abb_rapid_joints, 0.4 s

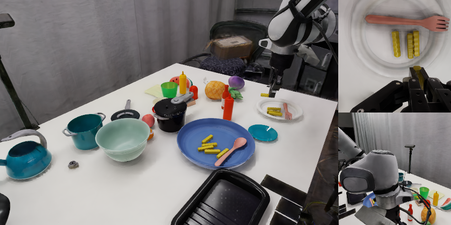R joints -6 19 -21 -126 12 145 -59, 499 -257 92, 2 -1 -100, -40 92 -2, 9. Camera 295 572 492, 57 -63 -53, -76 -65 -4
MoveAbsJ [-5.6,18.8,-21.2,-126.1,12.0,145.2,-58.7], vmax, fine, tool0;
g_MoveTo 9.4;

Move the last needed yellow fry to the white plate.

MoveAbsJ [-11.6,24.4,-20.7,-120.0,14.5,142.7,-69.5], vmax, fine, tool0;
g_MoveTo 0.2;
